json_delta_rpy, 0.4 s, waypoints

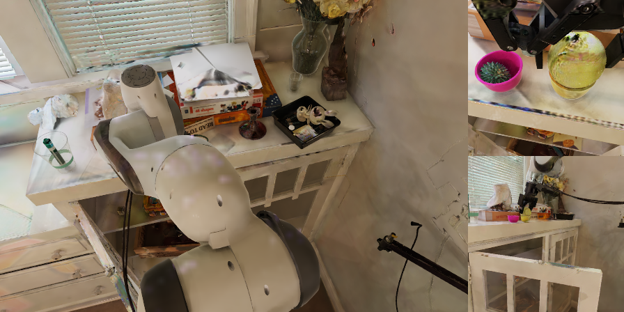R 788 -80 51, 31 -1 -95, -5 -100 0, 75. Camera 148 -3 747, 55 -30 -78, -48 -88 0

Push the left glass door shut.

{"arm": {"position": {"x": -3.8, "y": 0.0, "z": 2.6}, "rotation": {"roll": -0.1, "pitch": 0.0, "yaw": 0.0}, "grip": 0.90}}
